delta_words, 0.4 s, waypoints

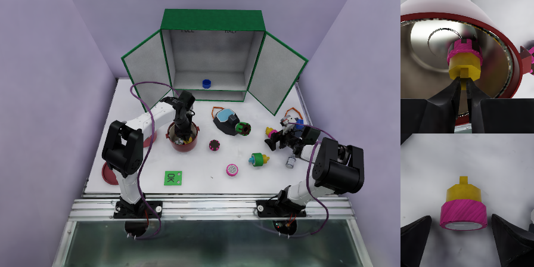R 367 829 449, -47 46 76, 86 1 52, 81. L -68 777 416, 15 98 15, 99 -14 -8, 9. Camera 850, 0 87 49, 100 0 0

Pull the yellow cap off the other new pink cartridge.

R right 2 up 4 away 5 tipaway 1 tipright 1 open 1 L left 2 down 2 tipaway 0 close 9
